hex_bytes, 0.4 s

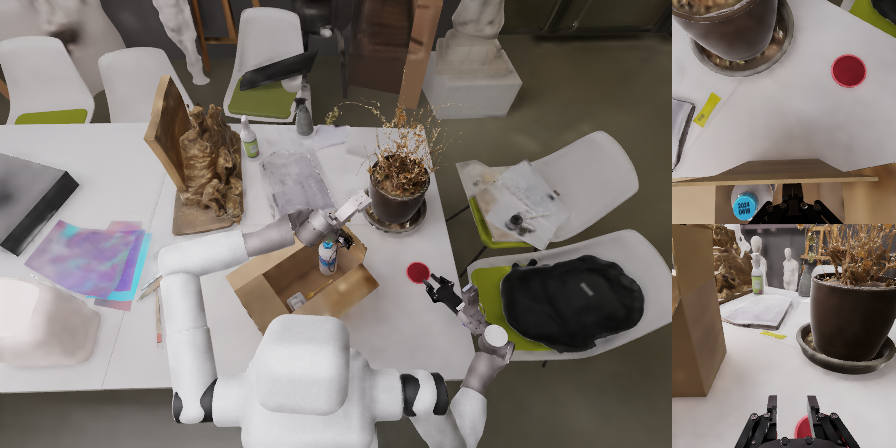R 327 1152 482, -59 15 79, 80 0 60, 27. L 54 1018 563, 40 85 33, 61 2 -79, 0. Camera 1305, 1 86 52, 100 -1 0

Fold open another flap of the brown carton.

A73549B26BD9A1B6F0FFF91E80FB9C8ADA9785BFFF
